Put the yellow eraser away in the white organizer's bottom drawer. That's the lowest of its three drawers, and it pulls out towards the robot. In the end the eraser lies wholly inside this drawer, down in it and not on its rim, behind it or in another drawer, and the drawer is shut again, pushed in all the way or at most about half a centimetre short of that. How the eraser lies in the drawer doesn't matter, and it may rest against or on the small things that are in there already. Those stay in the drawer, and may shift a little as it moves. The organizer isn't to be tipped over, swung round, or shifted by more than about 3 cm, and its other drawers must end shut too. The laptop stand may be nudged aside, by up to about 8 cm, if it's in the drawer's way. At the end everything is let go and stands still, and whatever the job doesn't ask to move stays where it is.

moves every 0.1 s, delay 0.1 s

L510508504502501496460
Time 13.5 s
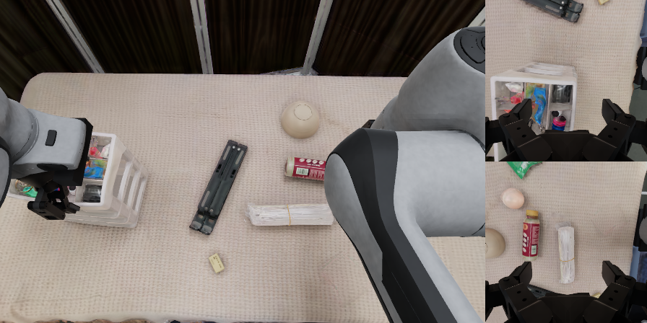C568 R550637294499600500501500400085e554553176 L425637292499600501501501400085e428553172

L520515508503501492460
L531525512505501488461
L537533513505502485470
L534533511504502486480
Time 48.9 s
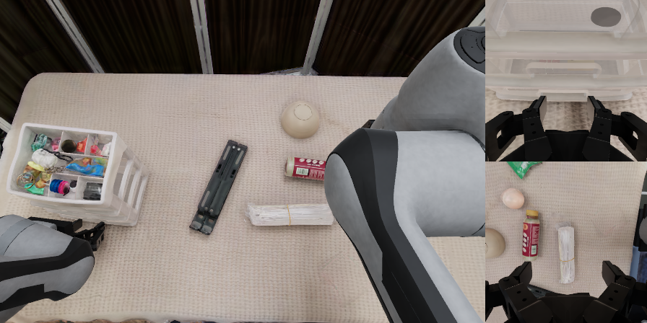C568 R550637294499600500501500400085e554553176 L400702286508581558599498489050e418547224

L498499504
L498499504
L498499503
L498499503
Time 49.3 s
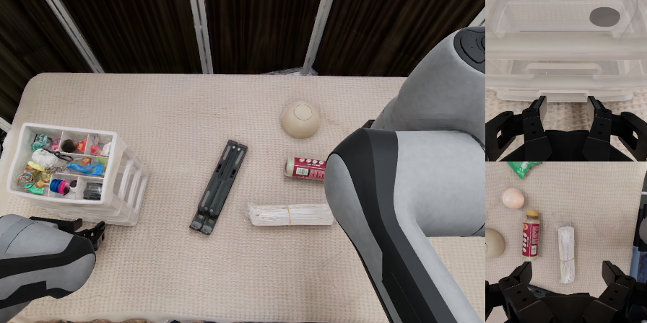C568 R550637294499600500501500400085e554553176 L400702286507581558599499489050e419547225

L497499503
L496496494499499500500
L495493485497499501500
L494490477495499501500
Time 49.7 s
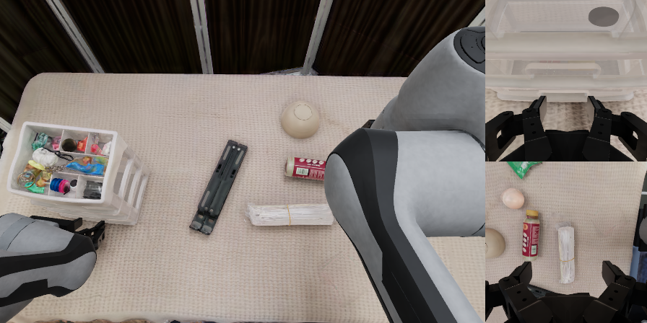C568 R550637294499600500501500400085e554553176 L400702286506581558599500489050e419547224

L495488473495499501500
L498486474496500500500
L501488478
L503489479499501499500
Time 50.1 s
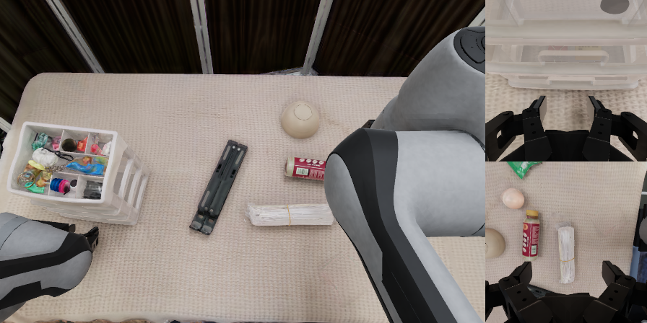C568 R550637294499600500501500400085e554553176 L397700282503585553600502491050e417546220

L504491479499501499500
L503492479498501499500
L503492479
L503493480498500499500
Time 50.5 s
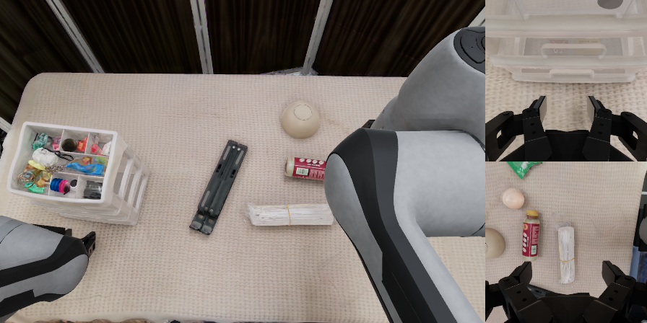C568 R550637294499600500501500400085e554553176 L397699279503586552600503490050e416546215

L503493480
L504494481
L504495484
L504496487
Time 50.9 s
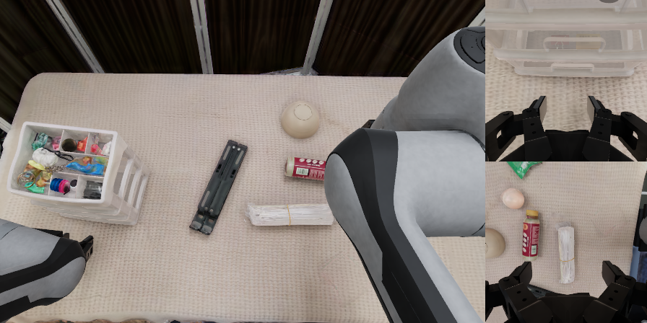C568 R550637294499600500501500400085e554553176 L397698276502586550600503491050e415546211

L504496488
L504497489
L504497489
L504497491
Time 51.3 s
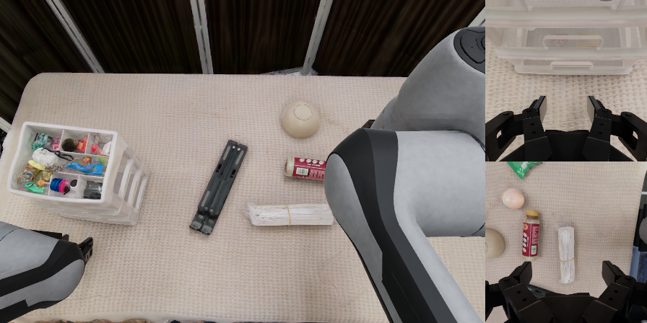C568 R550637294499600500501500400085e554553176 L397697275502587550600503491050e414546209

L503498494
L502498498
hold
hold
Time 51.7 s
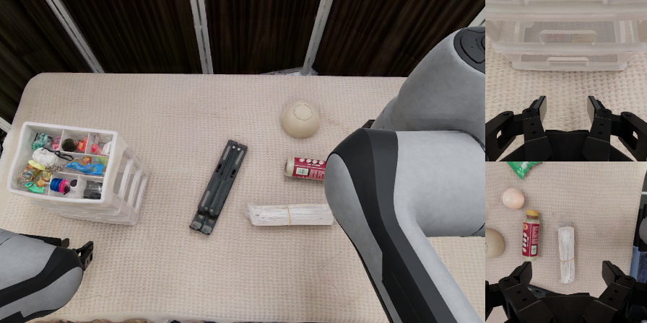C568 R550637294499600500501500400085e554553176 L398696273504586551600501490050e413546205

hold
L498502500
L498502500
L498502500
L499502500
L499502500
L499502500
L499502500
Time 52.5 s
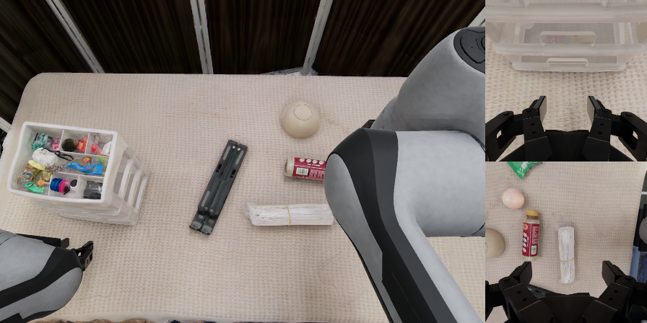C568 R550637294499600500501500400085e554553176 L398696273504586551600501490050e413546204

hold
L499500502
L499500503
L500499503
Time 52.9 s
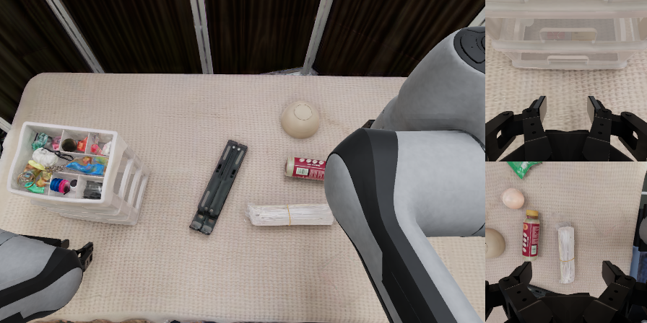C568 R550637294499600500501500400085e554553176 L398697272503586550600502490050e413546205

L500500502
hold
hold
hold
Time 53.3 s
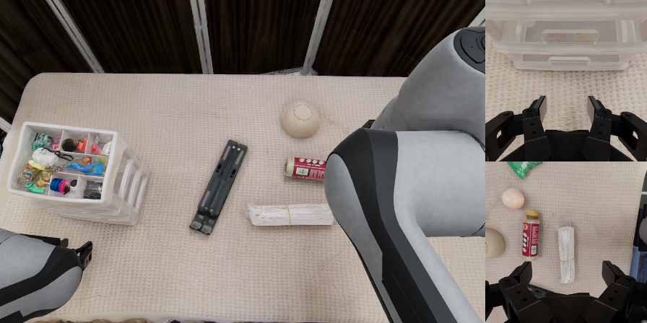C568 R550637294499600500501500400085e554553176 L397697273503586550600502491050e414546206

L502500501
L502500501
hold
hold
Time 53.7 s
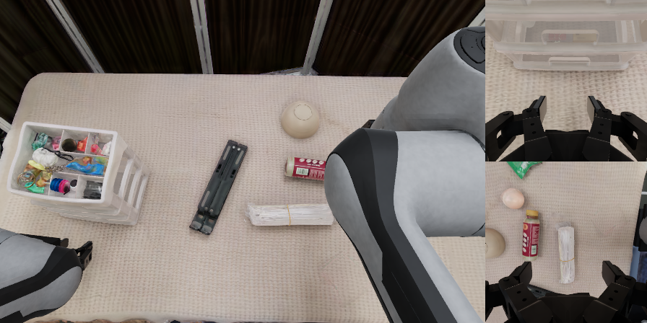C568 R550637294499600500501500400085e554553176 L397697273503586550600502491050e414546206

hold
hold
hold
hold
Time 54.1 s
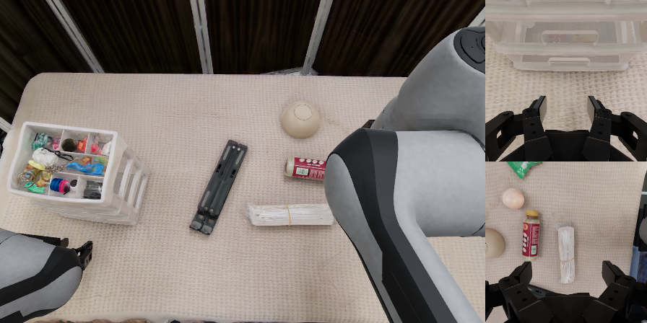C568 R550637294499600500501500400085e554553176 L397696273503586551600502490050e414546206

hold
hold
hold
hold
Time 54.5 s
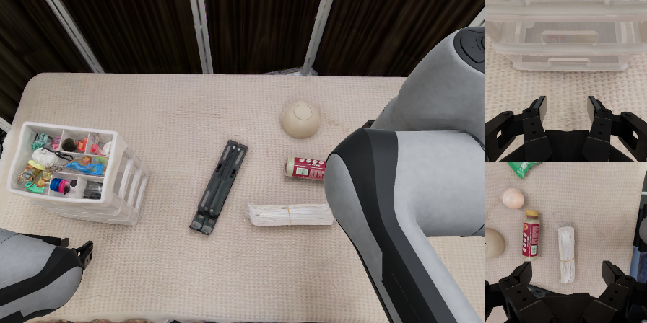C568 R550637294499600500501500400085e554553176 L397696273503586551600502490050e414546206

done
